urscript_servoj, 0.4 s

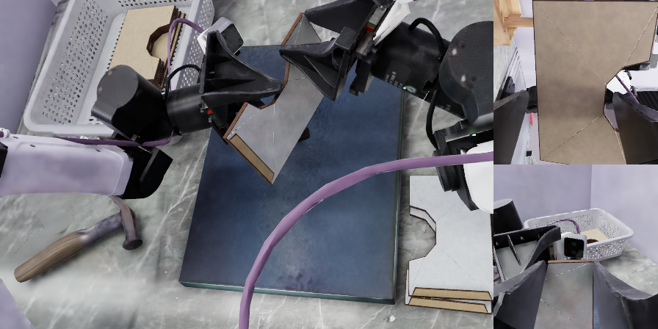R joints 16 92 43 72 -46 17, 363 -60 275, 41 87 26, 91 -42 0, 48. L joints -27 113 50 72 54 -103, 315 -26 204, 16 -98 10, 7 11 99, 85. Camera -19 -189 717, 43 33 -84, 13 -95 -30
servoj([0.2851, 1.6133, 0.7455, 1.2507, -0.8014, 0.2918]) # right
rq_move(113) # right
servoj([-0.4664, 1.9708, 0.8683, 1.2594, 0.9346, -1.7917]) # left
rq_move(2) # left

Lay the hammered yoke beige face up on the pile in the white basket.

servoj([0.2835, 1.6174, 0.7444, 1.2541, -0.8063, 0.2969]) # right
rq_move(242) # right
servoj([-0.4607, 1.9640, 0.8608, 1.2631, 0.9319, -1.7879]) # left
rq_move(0) # left
